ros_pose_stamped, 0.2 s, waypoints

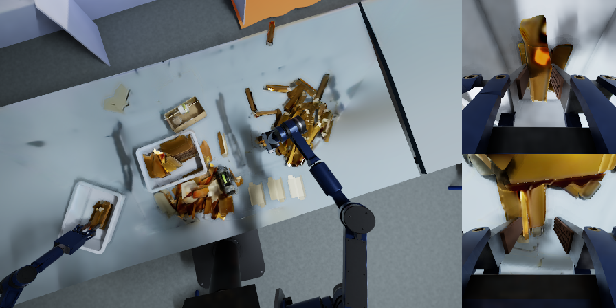R 606 -355 28, 0 0 -100, -98 -17 0, 47. L 374 599 61, 26 -15 -95, 51 86 0, 31. Camera 515 -140 1133, 7 -2 -100, -20 -98 0
right_pose: {position: {x: 0.6057, y: -0.3551, z: 0.0279}, orientation: {x: 0.766, y: -0.643, z: 0.002, w: 0.001}}
right_gripper: {position: 0.0472}
left_pose: {position: {x: 0.3745, y: 0.5992, z: 0.0614}, orientation: {x: 0.260, y: 0.954, z: -0.040, w: 0.145}}
left_gripper: {position: 0.0306}

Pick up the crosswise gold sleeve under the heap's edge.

right_pose: {position: {x: 0.6057, y: -0.3551, z: 0.0199}, orientation: {x: 0.768, y: -0.640, z: 0.001, w: 0.000}}
left_pose: {position: {x: 0.3745, y: 0.5992, z: 0.0514}, orientation: {x: 0.263, y: 0.954, z: -0.036, w: 0.136}}
left_gripper: {position: 0.0000}
